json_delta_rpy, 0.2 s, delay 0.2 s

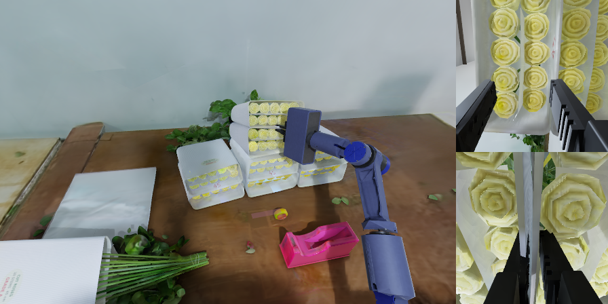R 907 -175 250, 84 38 -38, -42 2 -91, 7. L 470 562 142, 0 -100 -9, -3 9 -100, 34. Base. Camera 325 -1 674, 74 -1 -67, 0 -100 1

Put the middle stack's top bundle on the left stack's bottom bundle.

{"right": {"position": {"x": -2.8, "y": 0.0, "z": 13.6}, "rotation": {"roll": 0.2, "pitch": -0.8, "yaw": -0.1}, "grip": 0.00}}
